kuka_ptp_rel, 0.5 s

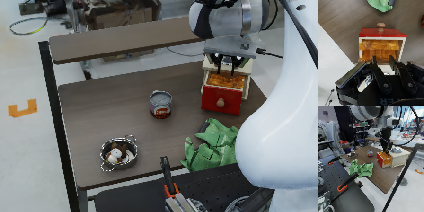R joints -7 37 -2 -112 -3 158 19, 639 -108 126, 13 -5 -99, 42 91 1, 36. Camera -364 319 898, 74 -17 -65, -22 -98 0

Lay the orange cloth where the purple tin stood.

PTP_REL {A1 -10.66, A2 -0.24, A3 9.31, A4 2.46, A5 -0.36, A6 -8.04, A7 -29.78}
GRIP(25.7)
